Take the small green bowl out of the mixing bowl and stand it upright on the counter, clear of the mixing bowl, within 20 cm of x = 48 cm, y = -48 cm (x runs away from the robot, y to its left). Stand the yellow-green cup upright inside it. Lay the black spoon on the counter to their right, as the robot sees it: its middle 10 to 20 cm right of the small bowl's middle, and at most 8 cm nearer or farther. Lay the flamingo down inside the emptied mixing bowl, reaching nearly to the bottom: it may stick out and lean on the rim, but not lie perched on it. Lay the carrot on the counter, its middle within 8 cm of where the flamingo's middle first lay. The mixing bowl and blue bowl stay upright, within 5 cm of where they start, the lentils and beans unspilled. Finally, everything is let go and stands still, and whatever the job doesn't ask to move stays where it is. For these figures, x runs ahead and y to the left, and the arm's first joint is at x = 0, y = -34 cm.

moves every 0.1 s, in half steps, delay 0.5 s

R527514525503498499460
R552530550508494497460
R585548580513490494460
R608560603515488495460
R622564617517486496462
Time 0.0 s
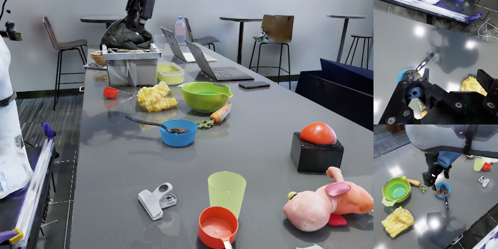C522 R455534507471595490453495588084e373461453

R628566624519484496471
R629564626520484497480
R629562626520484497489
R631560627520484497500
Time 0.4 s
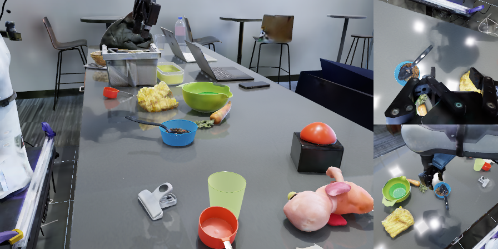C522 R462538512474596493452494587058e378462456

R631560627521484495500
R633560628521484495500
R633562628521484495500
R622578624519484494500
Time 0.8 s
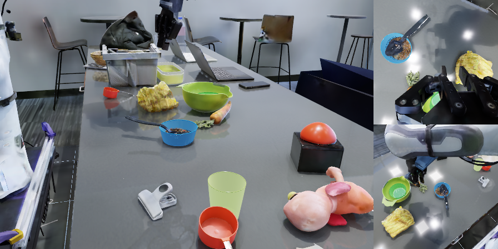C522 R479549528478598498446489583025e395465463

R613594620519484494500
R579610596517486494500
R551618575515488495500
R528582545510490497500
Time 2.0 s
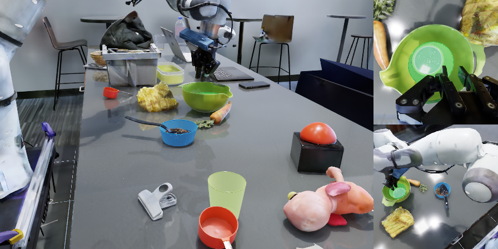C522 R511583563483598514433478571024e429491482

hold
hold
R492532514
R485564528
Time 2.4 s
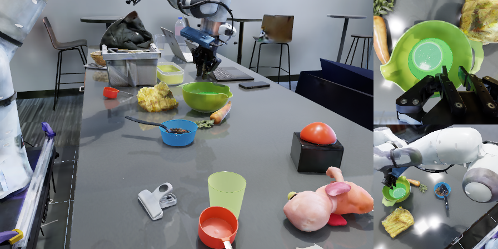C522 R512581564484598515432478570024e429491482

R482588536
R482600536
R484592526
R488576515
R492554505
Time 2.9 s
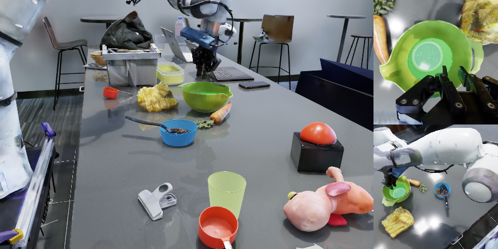C522 R511582564484598515431478569024e429492482

R495540502
R496530500
R494524500
R494518498
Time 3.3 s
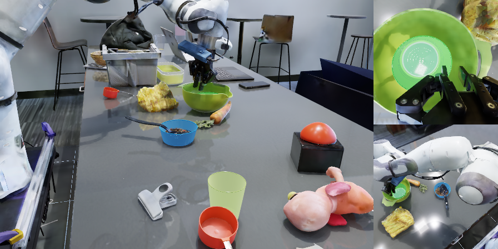C522 R508595570483597516431477568024e431496485

R494512498
R497508497
R497506497
R496506494
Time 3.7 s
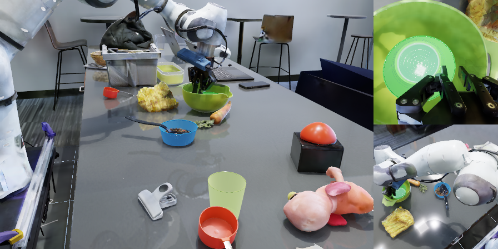C522 R508601571483597516431477568024e432499487

R496502494
R498500495
R498496495
R500494496
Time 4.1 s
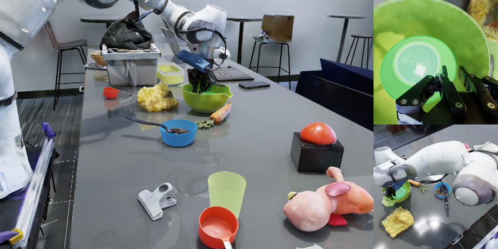C522 R508603571483597516431477568024e432499487

R500494494
R500496494
R500498496
hold
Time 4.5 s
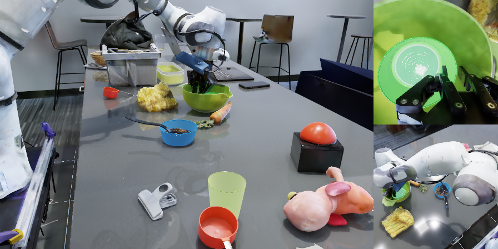C522 R507604571483597516432477569024e432499487

hold
hold
hold
R503500499500500500475
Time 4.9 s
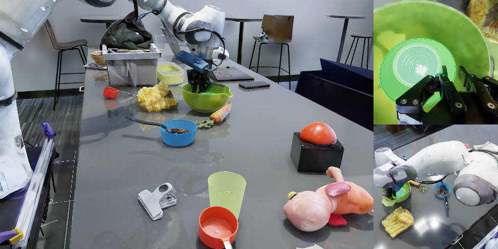C522 R507603571484597516432478570024e432498487

R502500501502500501475
R502500501502500501478
R502500501502500501487
R500502500502500501490
R500506500501500503490
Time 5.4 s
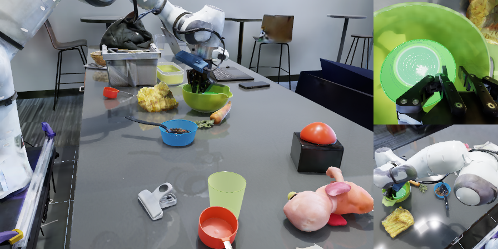C522 R507603571484598515432478570021e432498487

R500506500501500503490
R500506500
R500506500
R500506500
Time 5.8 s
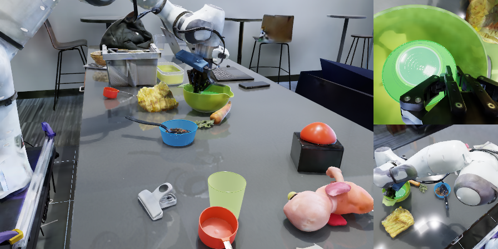C522 R507602571485598516432478570010e431498487

R500506500
R500506500
R499506502
R499506502
R497506501
R499484502495500496490
R500462500488500491490
R501438498473500477490
R501416496457500462490
R500396500448500452491
R499386502443500446493
R501374503456502458500
R506364500470502467500
R512390496483504478500
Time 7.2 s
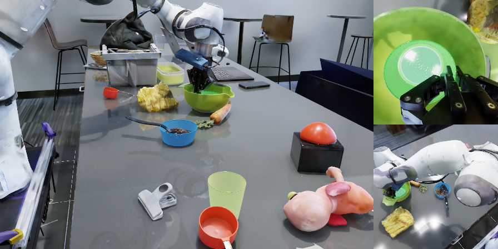C522 R508601570489599510431485571007e430497488

R519420490490504486497
R516450491494504489497
R513466494495502492497
R507470498497502492497
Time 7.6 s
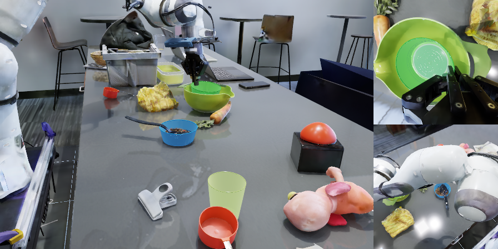C522 R506587571510598485430518569003e421493494

R506470502497502492497
R502472505496502494497
R499476504
R499484504
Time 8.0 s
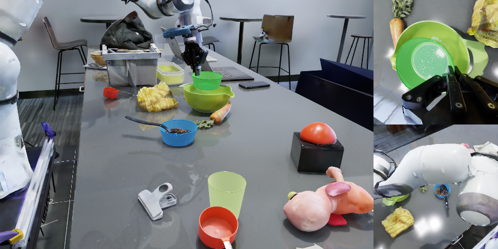C522 R507581570513598482431522569003e419491495

R500494500
hold
R501504496
R501504498
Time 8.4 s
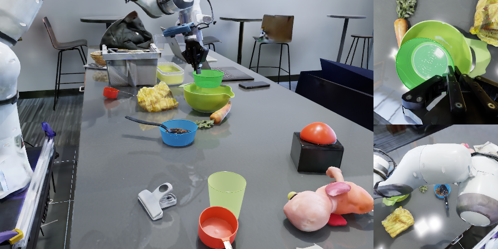C522 R508578570516597480432525569003e419491495

R498504499
R497504501
R497504501
R497504501
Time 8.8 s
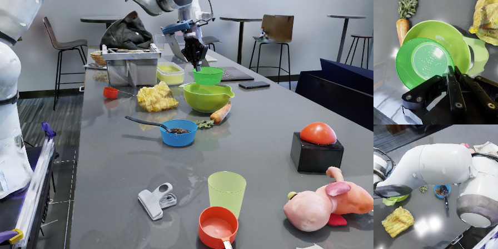C522 R508576570516597480433526569003e418491495

R497504501
R497504501
R504496461502504501497
R511488421502512501497
R520480369502520501497
R526472332504526501497
R524474314506528500497
R517480310508530501497
R509490313508530501497
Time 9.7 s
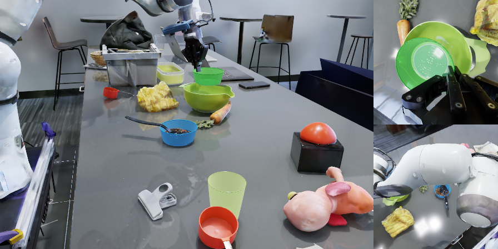C522 R509577568516596479433526570003e418490494

R505496320510528502497
R505500324510528502497
R506500327510528502497
R510508328510528502497
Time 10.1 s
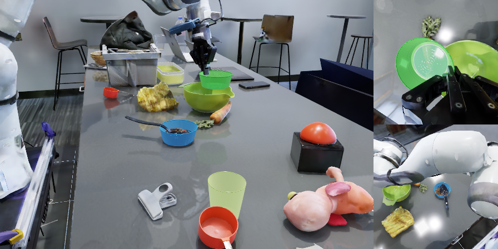C522 R515574544513596474442528576003e417483486

R513516332511526500497
R513554355511524500497
R510590378511524500497
R504612429511518500497
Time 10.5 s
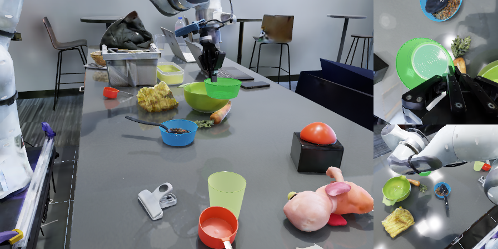C522 R519573515508596472455529585003e414476475

R503622471511514500497
R504608501509508499497
R505590515508506497497
R509566516508504497497
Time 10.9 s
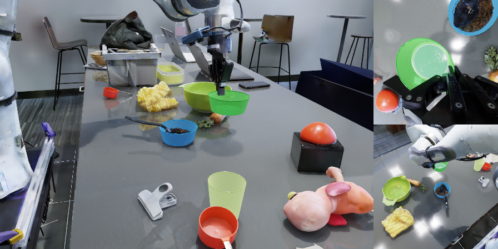C522 R523577487503596471469528591003e414474468

R510548514508504497497
R510534514508504497497
R510526514508504497497
R508516514508504497497
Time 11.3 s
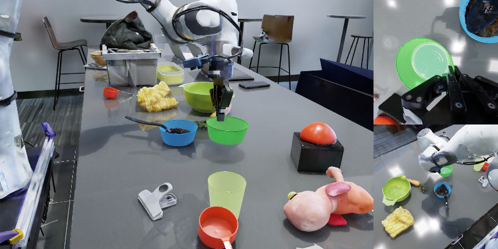C522 R522594479500596472474527593003e419477468

R508510512508504497497
R508504512508504495497
R508504512508504495497
R508504512508504497497
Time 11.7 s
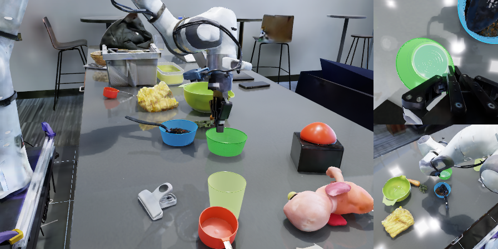C522 R522602479500596472474527593003e422479469

R506504511508502497497
R505502508505502498497
R502502505
hold
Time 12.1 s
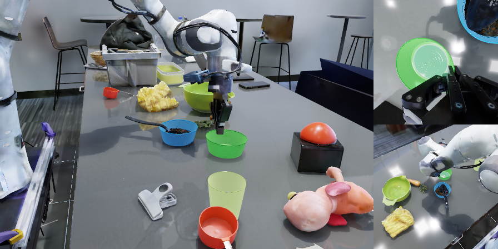C522 R522603480500596472474527593003e422480470

hold
hold
hold
hold
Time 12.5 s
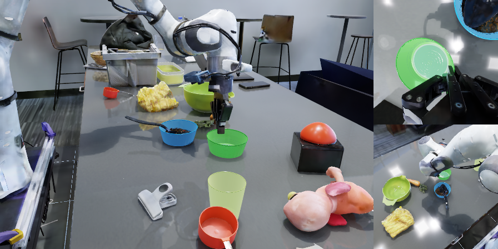C522 R523603481501597474476525594003e422480469

R498502499500500500522
R498502499500500500522
R498502499500500500521
R500498500500500500512
R504494501
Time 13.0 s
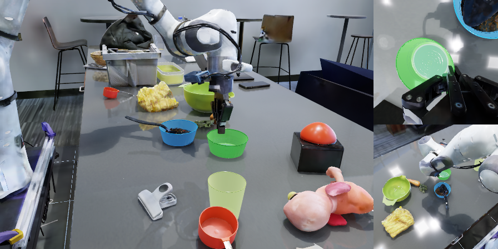C522 R523603481501597475476525594003e422480469

R504494501
R504494500
R504494500
R504494500
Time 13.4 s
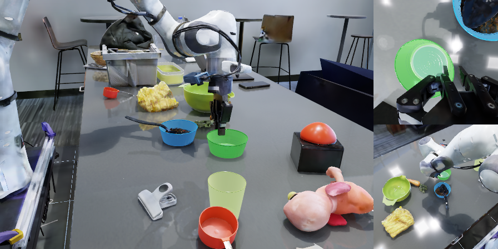C522 R522604481501597475476524594023e422480469

R504494501
R502494501
hold
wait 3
R496464505
